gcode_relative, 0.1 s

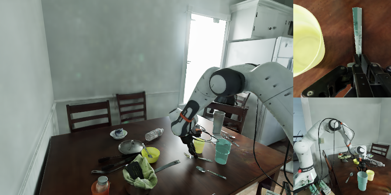R 446 -345 18, -46 -20 -87, -39 92 0, 10. Camera 190 546 622, 59 -77 -24, -79 -61 3

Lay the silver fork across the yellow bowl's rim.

G91 G1 X1.7 Y1.2 Z2.3 A0.4 B0.4 C0.0 S0.4
